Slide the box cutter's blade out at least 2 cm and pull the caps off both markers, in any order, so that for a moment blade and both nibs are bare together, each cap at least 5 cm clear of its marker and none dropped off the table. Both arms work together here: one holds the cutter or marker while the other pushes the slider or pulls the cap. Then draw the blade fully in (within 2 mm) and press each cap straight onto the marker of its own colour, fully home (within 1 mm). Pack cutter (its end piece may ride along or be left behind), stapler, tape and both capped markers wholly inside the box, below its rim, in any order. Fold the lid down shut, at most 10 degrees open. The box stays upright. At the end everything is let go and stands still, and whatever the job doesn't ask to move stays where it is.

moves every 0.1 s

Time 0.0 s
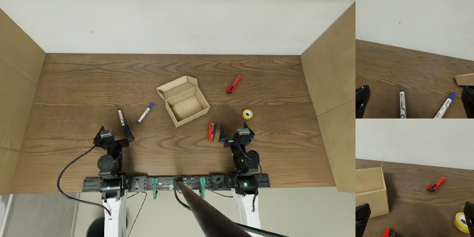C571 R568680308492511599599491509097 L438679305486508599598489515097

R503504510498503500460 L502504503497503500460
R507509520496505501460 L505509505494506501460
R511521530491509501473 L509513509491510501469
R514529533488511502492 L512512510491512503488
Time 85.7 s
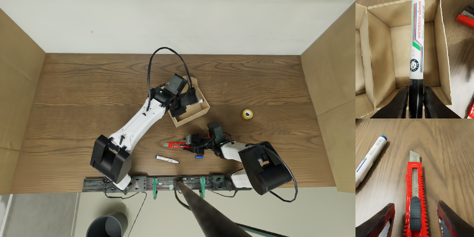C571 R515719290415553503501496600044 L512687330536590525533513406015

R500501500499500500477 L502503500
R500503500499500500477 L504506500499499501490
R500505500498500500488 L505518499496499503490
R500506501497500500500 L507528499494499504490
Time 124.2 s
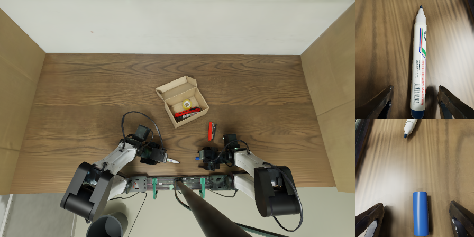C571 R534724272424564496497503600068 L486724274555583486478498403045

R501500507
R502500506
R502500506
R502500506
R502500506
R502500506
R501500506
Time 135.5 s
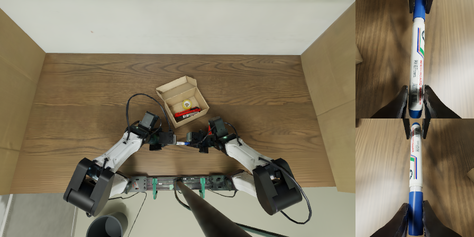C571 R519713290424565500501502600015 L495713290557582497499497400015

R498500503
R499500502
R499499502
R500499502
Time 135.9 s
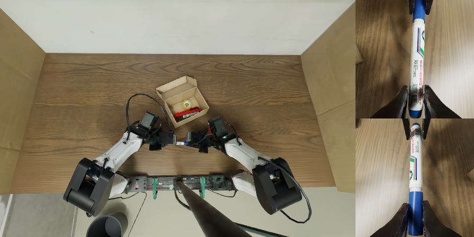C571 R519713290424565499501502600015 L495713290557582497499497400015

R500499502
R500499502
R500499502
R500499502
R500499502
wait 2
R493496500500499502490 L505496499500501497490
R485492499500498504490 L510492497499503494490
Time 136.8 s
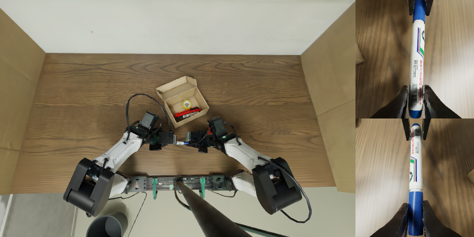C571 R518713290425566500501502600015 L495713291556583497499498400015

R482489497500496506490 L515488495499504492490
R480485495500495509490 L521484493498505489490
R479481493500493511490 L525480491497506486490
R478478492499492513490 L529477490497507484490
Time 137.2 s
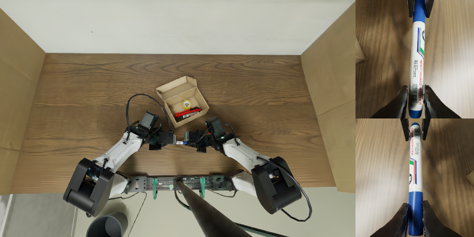C571 R517713291426567501502501600015 L495713291555583498499499400015

R479478491499492513490 L530476489496508483490
R479477491499491513490 L530475489496508482490
R479477491499491513490 L530475489496508482490
R479477491499491514490 L530475489496508482490
R479477491499491514490 L530475489496508482490
R479477491499491513490 L530475489496508482490
R479477491499491513490 L530475489496508482490
R479477491499491514490 L531475489496508482490
R484482494499494511490 L524481492497506487490
R487487495499495508490 L518487494497504490490
R488488495499496508490 L517487494497504490490
R491490497499497506490 L513491496498502493490
R494493498499498505490 L509493497498501495490
R496495498499499504490 L506495497498501496490
R497496499500499503490 L504497498498500497490
R499498499499500502490 L502498499499500498490
R500499500 L500500499499499499490
R501500500500501501490 L499501499499499500490
R499499499500500501490 L501500498
R498497498499499502490 L503498498498500498490
R498497499 L503498498
R498497499 L503498498
R498497499 L503498498
R498497499 L502498498
R498497499 L503498499
R498497499 L503498498
R498497499 L503498498
R498497499 L502498499
R499497499 L502498499
R498497499 L503498498
R498498499 L503498498
R498498499 L503498499
R499498500 L502498499
R499499500500500502531 L502498499
R499500500500500502531 L502498499
R500500499500499501522 L502499500
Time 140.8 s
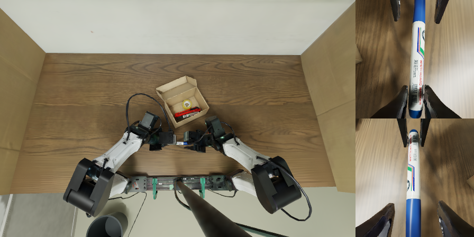C571 R516712291424564499501502600045 L496713290557582496500496400015

R503504499 L499501502
R503499500504500499500 L498501503503501502490
R504494500506501500500 L498501503503501502490
R508484499511503501500 L498501503503501502490
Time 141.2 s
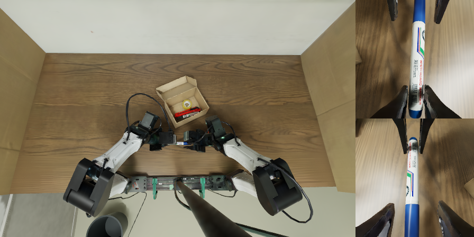C571 R515709291422562501501499600045 L496713290558582496500496400015

R511477498514505502500 L498501503502500502490
R524488494507512498500 L492501503
R536503492499519494500 L487501503
R544515492493524490500 L494490508503498500490
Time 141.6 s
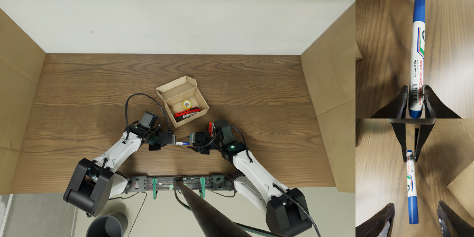C571 R520700290420559514511491599045 L494713290556583497500496400015

R545517494492526490500 L502479515505494500490
R540517498493525490500 L514469521506490499490
R535518500493524490500 L521466524504486499490
R529519500493521490500 L520473519501486499490
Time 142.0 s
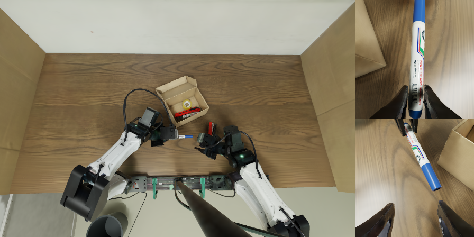C571 R530700289428563528532496595045 L498704297557582507507503400015

R527520502492521490500 L519474521499483498490
R526521503491522490500 L519473523499481498490
R524520504491520490500 L519474523499481497490
R523520505491521490500 L517477528499481499490
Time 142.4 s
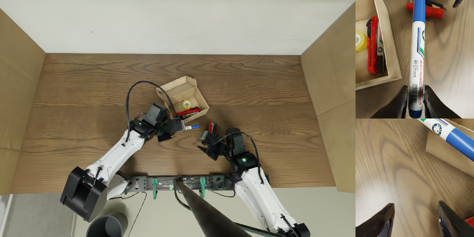C571 R534701290435567534546499589045 L504696303558580515519505402015

R522519506491521489500 L515482532498481501490
R521516506492520490500 L513486531498483502490
R519514508492520490500 L509494533497484505490
R518511511493521490500 L507498537497485507490
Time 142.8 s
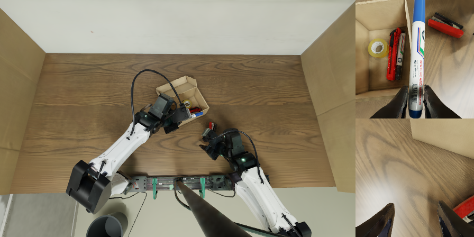C571 R537704291446575538562506578045 L510689314554581525535505407015

R517509512494519490500 L506500537498487507490
R517508513494520490500 L504502538499488509490
R516508514493521490500 L503503541499489510490
R515508513493519491500 L502503539499490510490
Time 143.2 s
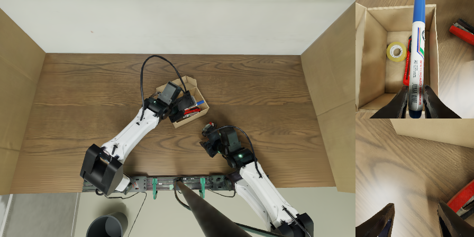C571 R539705294455581539574509566045 L512688327544585529543508410015

R517508514492522491500 L499505526499492507490
R517508516492524490500 L497505513500495504490
R517508517491526490500 L497505505499496502490
R519507518491527491500 L498505503499497502490
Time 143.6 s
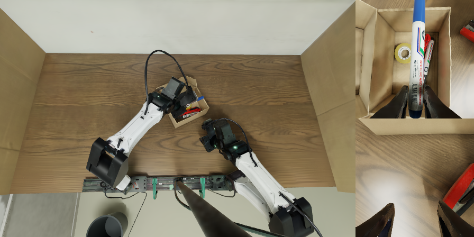C571 R540707298467587536587513548045 L512688330540586530546510412015

R521507518491528492500 L498505503499497502490
R521507518492527492500 L498505503499497502490
R523508517492528492500 L498505503
R525509516493528492500 L499504501
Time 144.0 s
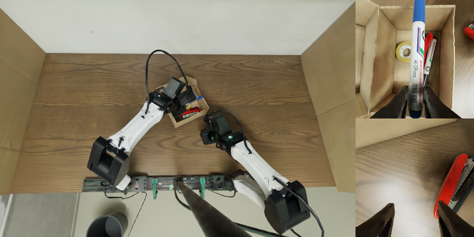C571 R542709303477592532596515524045 L512689331538587531548510413015

R528509515494527493500 L500502500
R529508514496525493500
R527507511497521492500
R522505507499515492500
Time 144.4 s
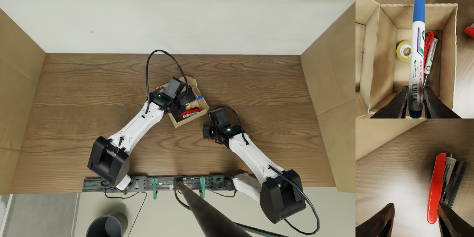C571 R546711307485594530599515502045 L512689331538587531548510413015

R521504506499512492500
R522504506499512492500
R523505507499512492500
R523506506499512492500
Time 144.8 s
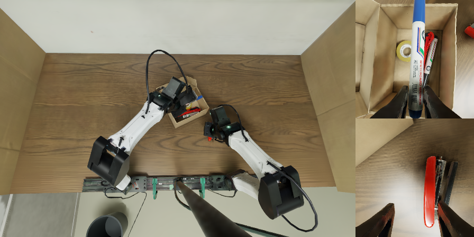C571 R548712309488595529599515491045 L512689331538587531548510413015

R522506505498512492500
R520504505499510492500
R518503503500507492500
R517502501500504492500
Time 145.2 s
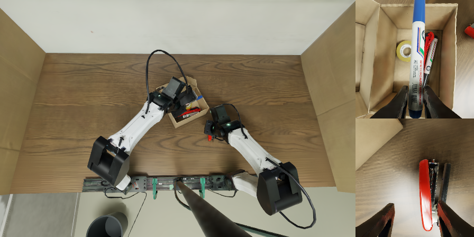C571 R549712310491596528598514484045 L512689331538587531548510413015

R516503500500503492500
R516503501500502492500
R516503501500502492500
R514502500501501493500
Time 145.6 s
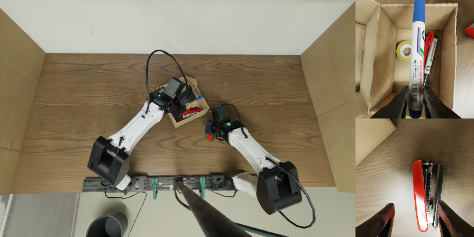C571 R551713310494596528598511481045 L512689331538587531548510413015

R509501501501500495500
R506501500501500497500
R503501499
R501501498
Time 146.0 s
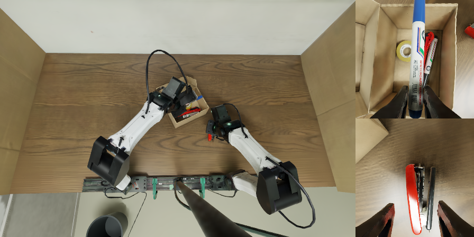C571 R553713311498596529598508481045 L512689331538587531548510413015

R500501498
R500501498
R500501498
R500501498
R500501498
hold
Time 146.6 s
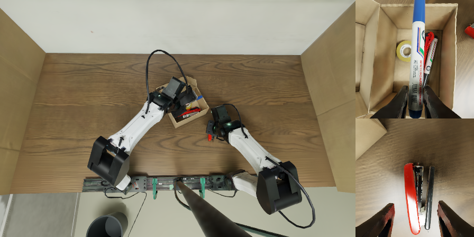C571 R553713310498596528598508481045 L512689331538587531548510413015

hold
hold
hold
hold
hold
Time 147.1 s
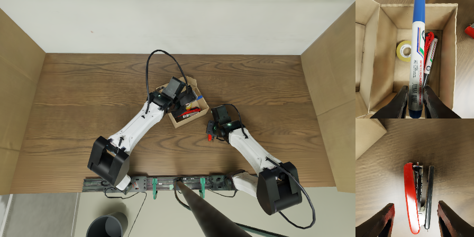C571 R554713310498596529598508481045 L512689331538587531548510413015

R499508497496501499525 L500503498499501500490
R499515495493503499525 L499505496
R499522495490503498512 L499516494497502502490
R499525496489503497500 L499526491494503504490
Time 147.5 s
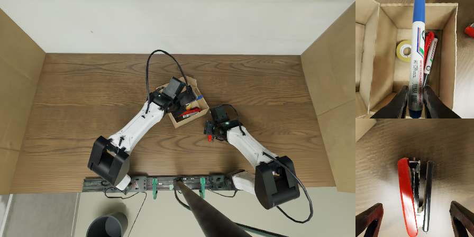C571 R554718308500598522598504479069 L512690331537588530548509413015

R498523499489502497500 L499540492491503506490
R497520503491501497500 L499546492490502506490
R496511506495501498500 L499536493492502505490
R496504506 L502529494494502504490
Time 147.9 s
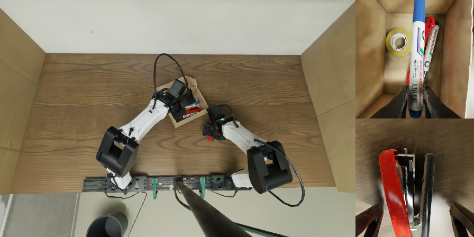C571 R555724307504599512598499478069 L511701331532592522548504412015

R496500507 L504525495495502503490
R496499507 L506524497495502503490
R497499506 L506518499496501502490
R497499506 L506511500
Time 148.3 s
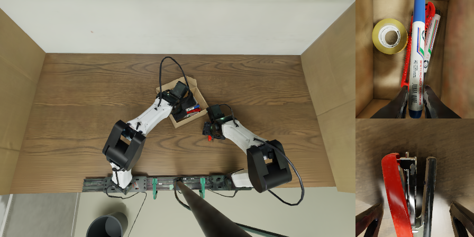C571 R554724308503599512597499478069 L512709330529594516547501412015

R498500504 L505508500499501500490
L505508500499501501490
L505509500498501501490
L504509500
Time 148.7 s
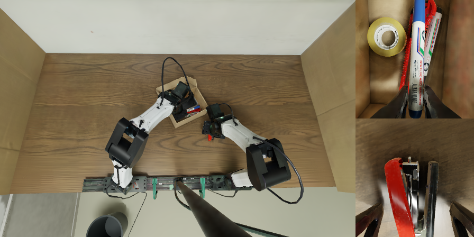C571 R554724309503599512597499477069 L513712330528595515546500411015

L503509499498501501490
L503508498
L502505498
L502505497
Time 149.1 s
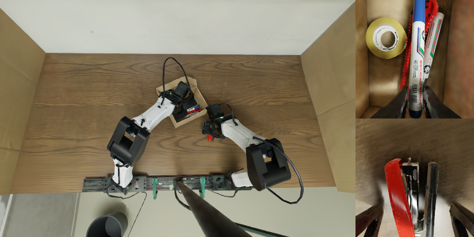C571 R554724309504599512597499477069 L513713331527595514546500411015

L502505497
L501505497
L501504496
L501504496
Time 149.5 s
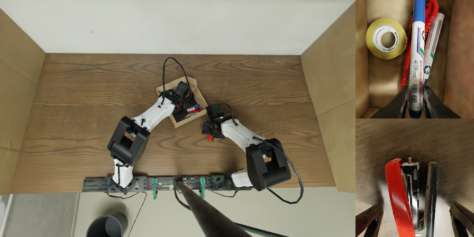C571 R554724309504599512597499477069 L513713331527595514546500411015

L501504496
L500504497
L500503497
L500503498
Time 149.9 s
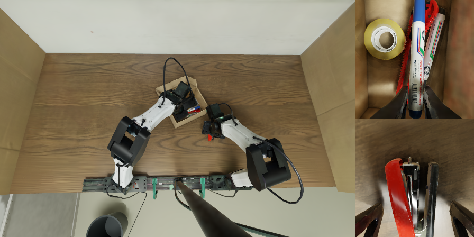C571 R554724309504599512597499477069 L513713331527595514546500411015

L500503498
L499503498
L499503498
L499503498
L500503498
L499502498
L499502498
L499502498
L499502498
R500500500500500500460 L500501499499500500515
R500500500500500500460 L500500499499500500515
R500500500500500500460 L500499500500500500512
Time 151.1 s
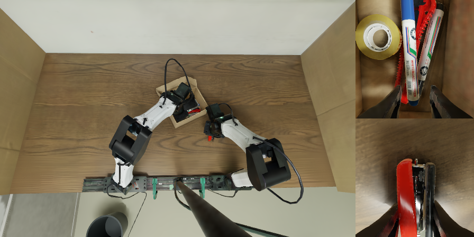C571 R554724309504599512597499477032 L514715330527596511546498411029

R500500500500500501468 L500493503
R500500500500500501470 L499483504504499498500
R500500499499500500470 L499477504505499497500
R499493500503500501470 L499463504508499495500
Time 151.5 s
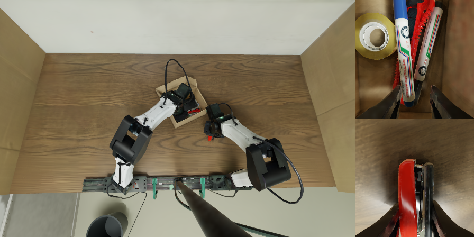C571 R554724309504599512597499477030 L514716329526596510545497411029

R499485501506500503490 L499449504512499493500
R492470499508504504490 L500433506515499490500
R485458496509509504490 L502423508518499489500
R476457496506514503490 L495435502514499486500
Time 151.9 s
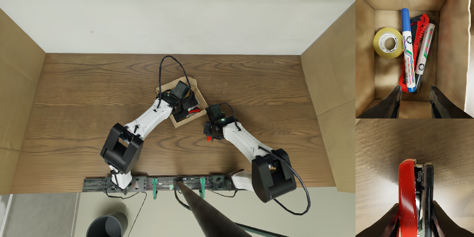C571 R551716306503599516597501475030 L514703329533592520545503411029

R472458503505520503490 L486450495510499484500
R475465505504521502490 L484463491507500485500
R476467506504523502490 L477470491504499483500
R475468507503524502490 L475474490504500481500
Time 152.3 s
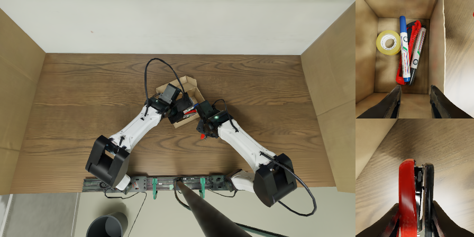C571 R541704307504599516592503460030 L509698324546586522546498411029

R475470509503523502490 L475476488503500481500
R475472515505522502490 L474479491504501481500
R476472519507522502490 L473482495506501480500
R478473522508521502490 L471485497507501480500
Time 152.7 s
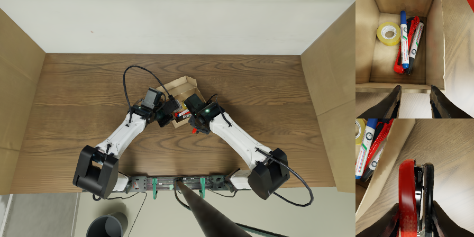C571 R532694311505598519583506444030 L500698321560577522547489412029

R479477527509521502490 L471491505510502483500
R480481532509521502490 L472494513513502485500
R481485531508520502490 L473497517514502487500
R483491533506520502490 L475504520514502488500
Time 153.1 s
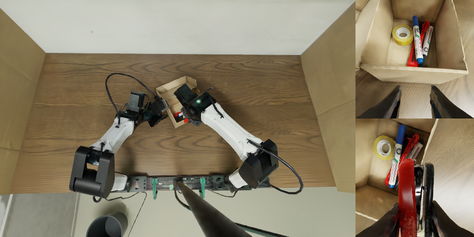C571 R524689321506597525571513431030 L491700326570565530546492412029

R484495535506520503490 L476512522513503489500
R486498534505519504490 L478514521511502490500
R488501535504520504490 L481515522511501488500
R488501535504520504490 L485514523511501487500
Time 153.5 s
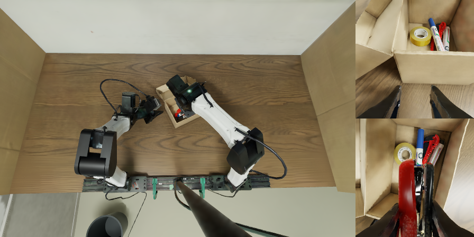C571 R516689331506596527558519421030 L485709334577552537545498410029

R490502535504519504490 L486516520508500487500
R497502524503515503490 L490508512504500490500
R504500514502511501490 L492504510503499491500
R506498508502507500490 L492500513504499491500
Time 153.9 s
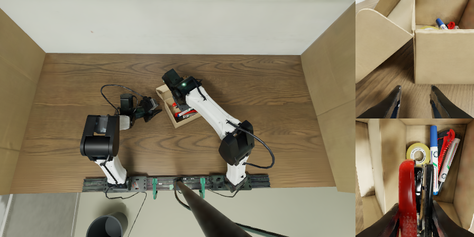C571 R512690337506596528548522415030 L484715338582543539543500410029

R507497506502505499490 L491503513502498491500
R507498506502504499490 L490503512501498492500
R507498506502503499490 L491497513502497494500
R507499505501503499490 L491494514503497495500
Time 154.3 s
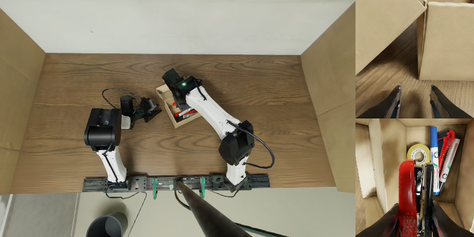C571 R513690338506596528546522414030 L484720340585536539543497410029

R506499504501503499490 L491492516504497495500
R504499503 L490493516504497495500
R502500501 L490493517504497495500
L490491517504497496500
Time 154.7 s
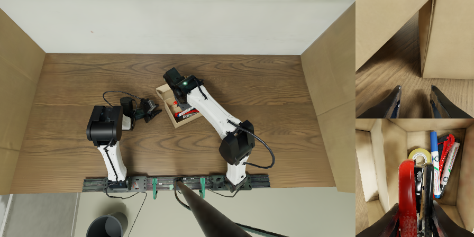C571 R514689339507595529545523414030 L483722341586532540543496410029

L491488516504497497500
L491485516504498498500
L490486515504497499500
L490486515504497499500
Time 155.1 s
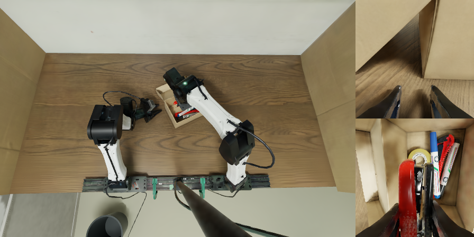C571 R514689339507595529545523413030 L483722341586531540543495410029

L490487515504497499500
L493488513504498500500
L496490508503499500500
L499492504
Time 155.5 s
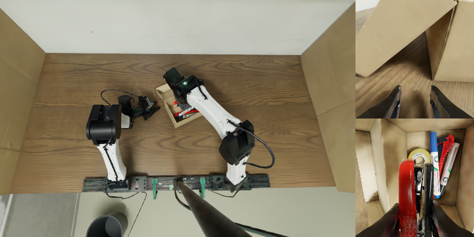C571 R514689339507595529545523413030 L481721344586530542545496411029

L499494502
L499494502
L499494502
L500494502
L500495502
L500497501
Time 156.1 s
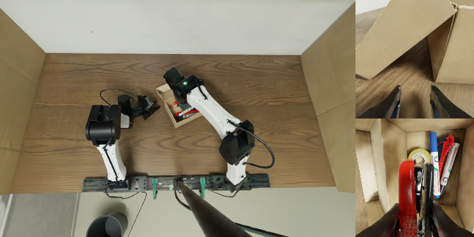C571 R514689339507595529544523413030 L481720345585529543546498411029

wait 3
R501502499
R503505498499500499490
R505514496497500498490
R507522495495501497490
R507535494492500494490
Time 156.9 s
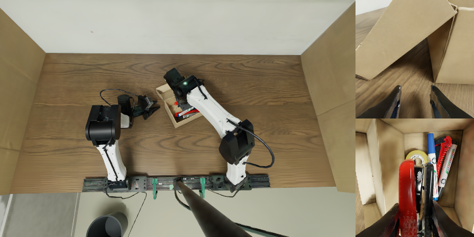C571 R515692338509596527544520413030 L481719345585529543546498411029

R505543495491500493490
R502546494490500493490
R501543494491500494490
R500529495494500496490
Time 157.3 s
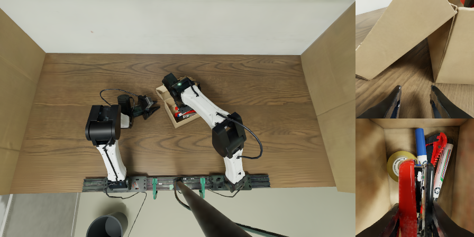C571 R516705337516597517545508411030 L481719345585529543546498411029

R499523496496500497490
R497520497497500497490
R497521497497500497490
R496518498497500498490
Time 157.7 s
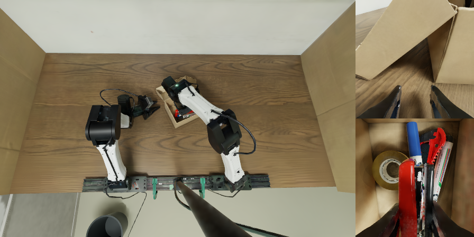C571 R517711336520597512545502411030 L481719345585529543546498411029

R496512499
R495509500500499499490
R495509500499499499490
R496511500
